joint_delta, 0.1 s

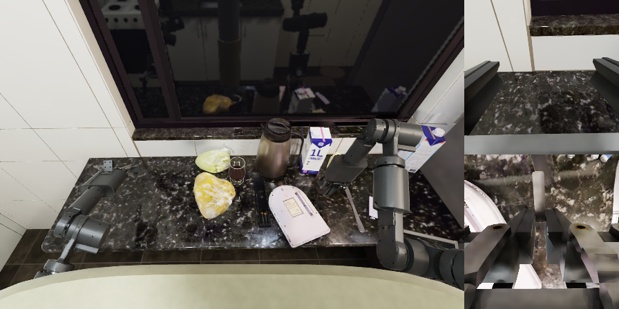R joints -62 92 103 -85 -7 106 -9, 567 -355 88, 12 -1 -99, -7 -100 0, 9. L joints -80 -94 105 -109 30 37 -26, 651 403 161, 91 3 -40, 3 -100 0, 78. Torso joints 244. Base. Camera 118 -2 795, 67 0 -75, 0 -100 0

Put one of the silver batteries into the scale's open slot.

R488501488478509511481496 B500500500
